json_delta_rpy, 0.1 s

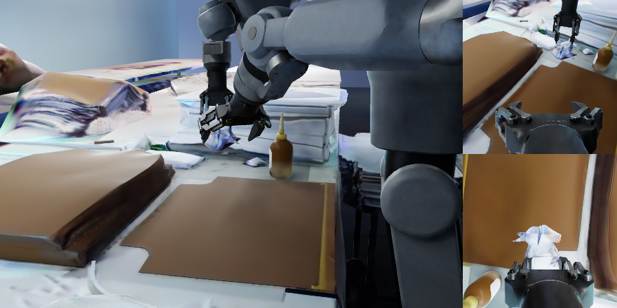R 485 -114 147, -2 5 -100, 98 20 -1, 48. L 373 161 197, 46 -58 -67, -79 -61 -2, 96. Camera 101 989 398, 29 -92 -25, -95 -30 -1

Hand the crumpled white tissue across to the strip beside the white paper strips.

{"right": {"position": {"x": -3.0, "y": 10.4, "z": 3.5}, "rotation": {"roll": 0.4, "pitch": -0.2, "yaw": 1.2}, "grip": 0.42}, "left": {"position": {"x": 3.7, "y": -9.7, "z": 3.5}, "rotation": {"roll": 0.3, "pitch": 0.4, "yaw": -1.8}, "grip": 0.88}}
